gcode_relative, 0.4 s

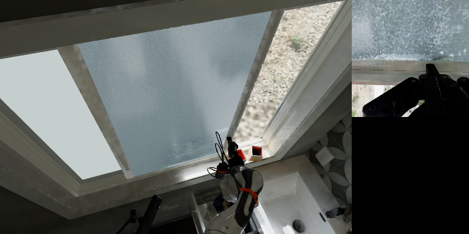R 690 -346 372, 100 1 -2, 2 2 100, 0. Camera 154 -15 1387, 57 -6 -82, -11 -99 0

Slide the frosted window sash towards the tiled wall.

G91 G1 X8.2 Y-52.6 Z-0.1 A0.3 B0.0 C0.0 S0.0
